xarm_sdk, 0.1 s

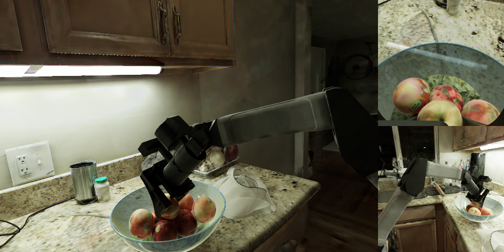R 583 26 88, 70 -4 -71, -4 -100 1, 62. Camera 232 428 388, 54 -82 -17, -84 -54 -8
arm.set_servo_cartesian([582.8, 26.3, 88.1, 179.2, -44.6, -1.9])
arm.set_gripper_position(713)

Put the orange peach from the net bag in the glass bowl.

arm.set_servo_cartesian([582.8, 26.4, 90.5, 179.8, -44.4, -1.8])
arm.set_gripper_position(850)
